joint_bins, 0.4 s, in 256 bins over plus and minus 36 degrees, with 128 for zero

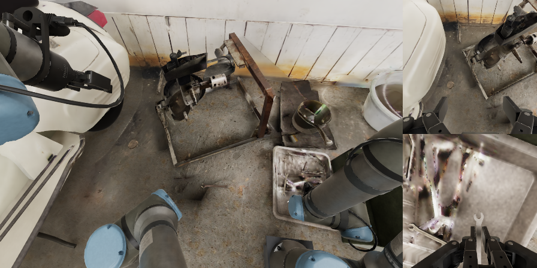R joints -96 -123 -156 9 94 69, 249 -428 58, -1 4 -100, -97 -26 0, 14. L joints -46 -53 -110 -85 72 41, 372 340 617, 49 2 -87, 0 -100 -2, 88. Camera 73 0 939, 49 10 -87, 11 -99 -5

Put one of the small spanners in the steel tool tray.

128 105 131 148 128 128 1 128 128 128 128 128 128 255
